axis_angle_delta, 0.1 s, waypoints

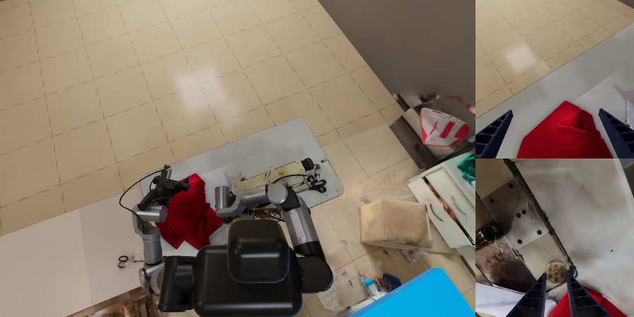R 268 67 37, -2 -14 -99, -99 12 1, 25. L 441 316 207, 79 -21 -57, -26 -97 1, 103. Camera 45 20 1340, 39 0 -92, -2 -100 -1

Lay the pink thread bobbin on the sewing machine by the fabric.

right position: 0.4 0.1 -1.5; rotation: -0.34 -0.18 -0.92 0.4; gripper: 1.4
